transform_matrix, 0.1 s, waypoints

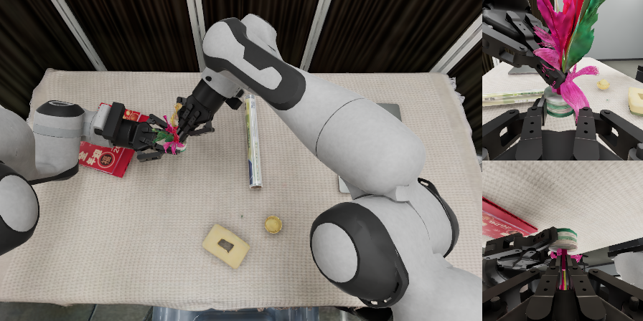R 568 172 152, -58 57 -58, -71 -71 1, 5. L 562 192 112, -9 -99 -13, -100 9 0, 30. Camera 245 2 846, 36 1 -93, 7 -100 1
right matrix: 0.408 -0.708 -0.577 0.568 -0.417 -0.707 0.572 0.172 -0.812 0.008 -0.583 0.152; gripper: 0.005
left matrix: -0.009 -0.996 -0.086 0.562 -0.129 0.087 -0.988 0.192 0.992 0.002 -0.129 0.112; gripper: 0.030

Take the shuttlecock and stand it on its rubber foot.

right matrix: 0.409 -0.710 -0.573 0.564 -0.418 -0.704 0.575 0.171 -0.812 0.005 -0.584 0.150; gripper: 0.001
left matrix: -0.011 -0.996 -0.092 0.560 -0.130 0.093 -0.987 0.191 0.991 0.001 -0.131 0.112; gripper: 0.000
